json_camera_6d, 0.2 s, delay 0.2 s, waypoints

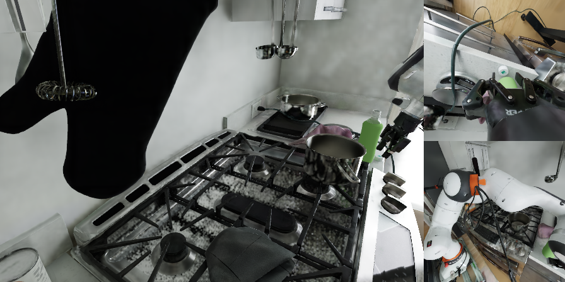R 660 42 950, -32 81 49, -23 43 -87, 60. Camera 504, -2 -90 -44
{"arm": {"position": [0.660, 0.042, 0.950], "rotation": [0.919, 0.392, -0.047, -0.230, 0.435, -0.871], "gripper": 0.060}}

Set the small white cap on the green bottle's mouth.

{"arm": {"position": [0.657, 0.057, 0.959], "rotation": [0.919, 0.391, -0.048, -0.231, 0.437, -0.869], "gripper": 0.060}}
